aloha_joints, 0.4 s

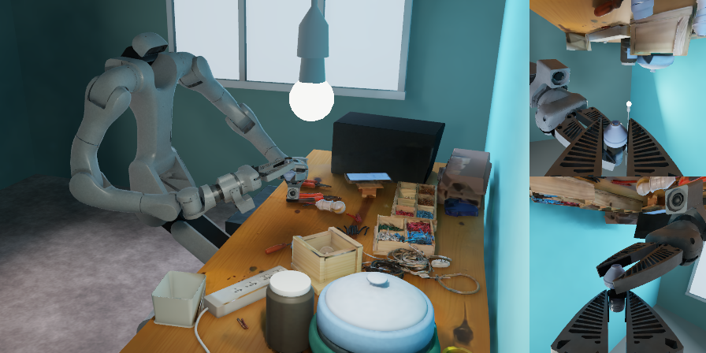R joints -108 -16 -8 -113 -161 -15 -34, 482 7 251, 67 70 26, -72 69 0, 29. L joints 61 44 57 -71 111 40 63, 486 4 207, 22 -94 26, 97 23 0, 41. Camera 1074 -1590 828, -36 87 -34, 92 39 0
[1.070, 0.773, 0.992, -1.235, 1.943, 0.691, 1.107, 0.34, -1.882, -0.280, -0.144, -1.972, -2.802, -0.270, -0.587, 0.24]

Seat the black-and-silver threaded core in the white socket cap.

[1.070, 0.773, 0.992, -1.235, 1.943, 0.691, 1.107, 0.22, -1.869, -0.298, -0.168, -1.921, -2.794, -0.322, -0.575, 0.16]
